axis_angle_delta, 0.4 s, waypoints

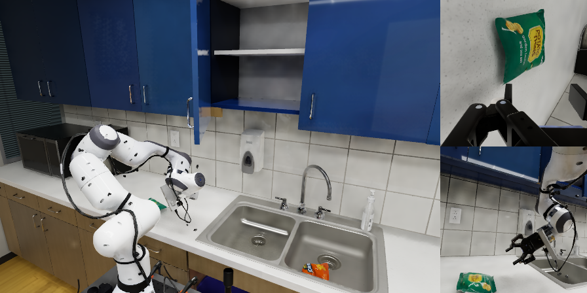R 500 239 125, 24 78 -58, 11 57 82, 66. Camera -575 -641 837, 85 44 -29, 46 -89 0

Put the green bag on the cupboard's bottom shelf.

position: 0.1 3.7 -2.2; rotation: 0.72 0.23 0.65 6.8; gripper: 6.5
